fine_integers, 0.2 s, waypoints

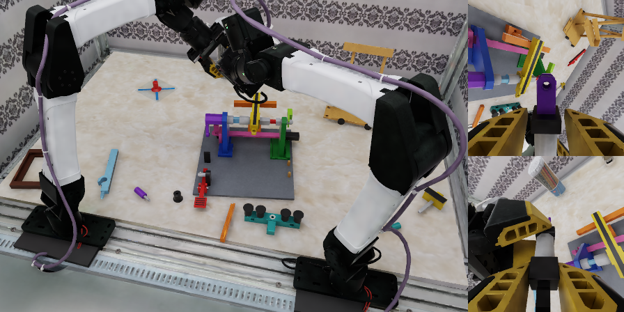R 304 -4 271, 73 42 -54, -5 -75 -66, 26. L 352 12 253, 16 -66 -74, 47 -61 64, 37. Camera -433 -181 755, 69 17 -70, 23 -97 -1
30449,-439,27097,-22711,4323,-9624,2558,35215,1250,25284,23058,6568,-382,3676

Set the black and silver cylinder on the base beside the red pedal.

30388,-450,27094,-22712,4351,-9615,0,34791,2497,26704,23089,6482,-273,3685
